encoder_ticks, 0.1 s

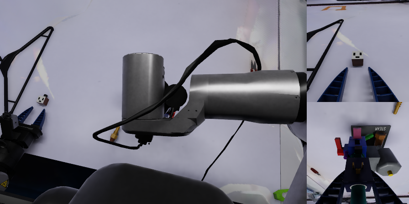R joints -124 -39 85 -109 88 -80 14, 360 17 206, 35 -4 -94, 8 100 -1, 46. L joints 3 94 -74 -108 -81 65 -72, 284 470 22, 94 1 -34, 2 -100 0, 44. Camera 127 -17 776, 36 8 -93, 22 -98 0
642,1602,3012,810,3045,1136,2208,46,2078,3122,1204,821,1127,2793,1227,44

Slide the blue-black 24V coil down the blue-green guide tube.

647,1604,3016,807,3052,1141,2212,1,2078,3122,1204,821,1127,2793,1227,44
